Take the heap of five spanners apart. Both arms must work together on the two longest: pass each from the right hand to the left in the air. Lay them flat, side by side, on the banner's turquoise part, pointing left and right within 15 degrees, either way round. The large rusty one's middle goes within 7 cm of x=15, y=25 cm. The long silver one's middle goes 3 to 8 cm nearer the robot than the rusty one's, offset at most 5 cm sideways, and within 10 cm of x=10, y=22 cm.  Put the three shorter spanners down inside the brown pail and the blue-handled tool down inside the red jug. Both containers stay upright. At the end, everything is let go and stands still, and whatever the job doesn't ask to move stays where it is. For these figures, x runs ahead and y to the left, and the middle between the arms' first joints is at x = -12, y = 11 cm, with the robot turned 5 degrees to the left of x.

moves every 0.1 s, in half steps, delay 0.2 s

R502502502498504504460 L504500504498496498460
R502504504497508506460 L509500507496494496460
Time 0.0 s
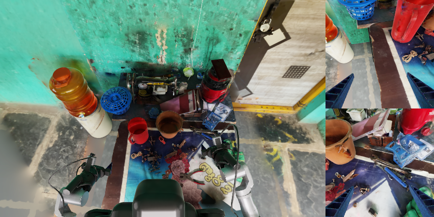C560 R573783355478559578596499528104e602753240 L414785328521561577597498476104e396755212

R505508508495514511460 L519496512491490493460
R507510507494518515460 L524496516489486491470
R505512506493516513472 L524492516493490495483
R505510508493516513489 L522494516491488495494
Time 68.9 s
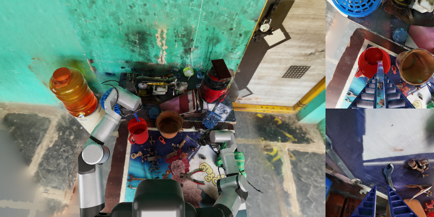C560 R561819373475594525433503425022e585747288 L460746385497595530591490541013e437690308

R491508493493484495500
R489508493494484497500
R494506497496488496500
R496506496496492498500
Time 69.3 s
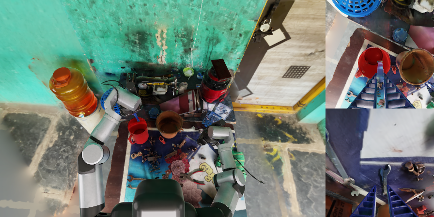C560 R560820372476595518443501418022e581744293 L460746385497595530591490541013e437690308

R498504496
hold
hold
hold
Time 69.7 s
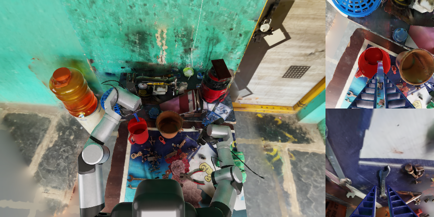C560 R559821372476596515448500415022e578742296 L460746385497595530591490541013e436690308

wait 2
R498504500 L500512500
R496510500 L500524500
R496508500 L500522498
R498508502 L500524498
R498510502 L500528500
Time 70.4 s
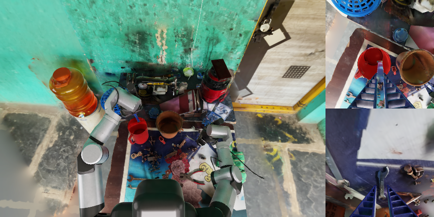C560 R558822372476596514448500415022e578743296 L460748385497595530591490541013e435691308

R496512502 L500534500
R498512502 L500532500
R498508502500498498500 L500526500
R500506502 L500526500
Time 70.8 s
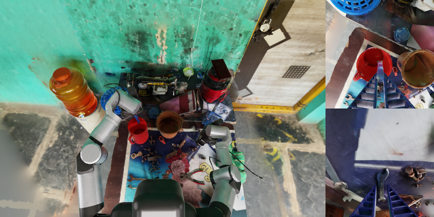C560 R558824372476596514448500415022e577743297 L460753385497595531591490541013e433693309

R498504504 L500530500
R500504502 L500534498
R500504502 L500532498
L500524498
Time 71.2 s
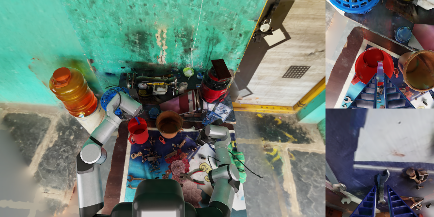C560 R557825372476596514448500414022e575742298 L460758385497595531591490541013e432695309

L500524500
L500530500
L500534498
L502534498
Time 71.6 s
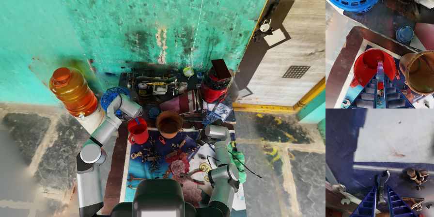C560 R557826372476596514448500414022e575742298 L460763386497595531591490541013e431698309

L502526500
R500500500500500500479 L502526498
R500500500500500500479 L502530500
R500500500500500500492 L500534498
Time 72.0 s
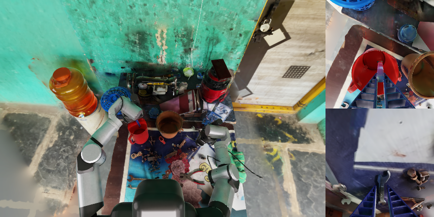C560 R557826372476596514448500414016e575742298 L460768386497595531591490541013e430700310

R500500500500500500492 L502534498
R500500500500500500492 L502526498
L504526498
L504530500
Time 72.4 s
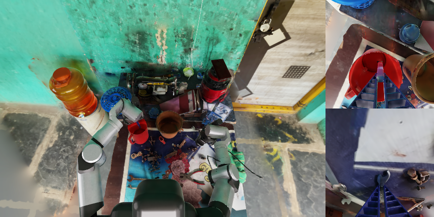C560 R557826372476596514448500414009e575742298 L460773386497595531591490541013e430703310

L502536498
L500534498
L502526498
L504526498
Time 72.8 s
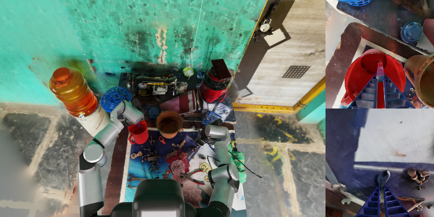C560 R557826372476596514448500414009e575742298 L460779386497595531591490541013e430705310

L502530500
L500534498
L500534498
L500524498
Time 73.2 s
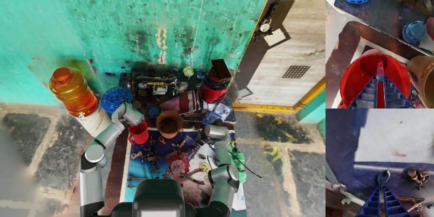C560 R557826372476596514448500414009e575742298 L460784386497595531591490540013e431708310

L502524498
L502530500e502526500
L502536498e502530500
L504530496
